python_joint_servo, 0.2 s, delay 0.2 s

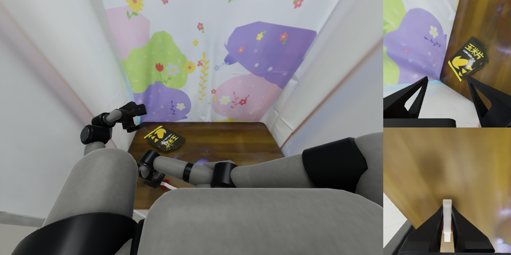R joints -4 -29 -69 -54 5 78 2, 298 235 21, 2 9 -100, 94 -35 -1, 15. L joints 16 27 33 -129 -25 -1 -79, 526 316 264, 64 -37 -67, -77 -27 -58, 86. Torso joints 688. Base. Camera 67 61 678, 69 -1 -72, 0 -100 1
right.servo_j([-0.065, -0.503, -1.206, -0.949, 0.086, 1.366, 0.043])
right.gripper.move(0.015)
left.servo_j([0.274, 0.476, 0.582, -2.250, -0.435, -0.011, -1.376])
left.gripper.move(0.086)
torso.move(0.688)
base.move(0.000, 0.000, 0.000)

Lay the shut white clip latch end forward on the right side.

right.servo_j([-0.067, -0.479, -1.198, -1.114, 0.132, 1.491, 0.086])
right.gripper.move(0.011)
left.gripper.move(0.088)
